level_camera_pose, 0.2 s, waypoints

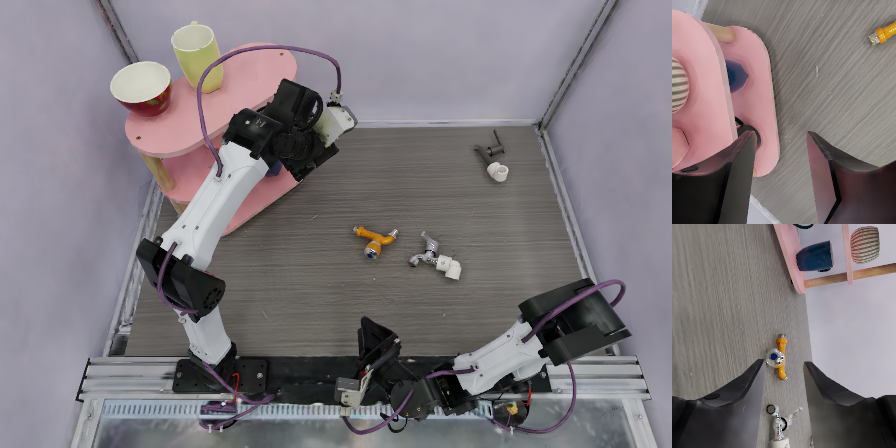R 36 857 263, -70 17 69, 11 -94 34, 31. L -84 684 571, 26 78 57, 56 36 -75, 40. Camera 991, -2 86 52, 100 2 0
R509714316430517569511406534031 L479671393526578557556536425040

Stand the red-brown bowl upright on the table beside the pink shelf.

R509714316430517569511407534032 L471663392528573563566533432039
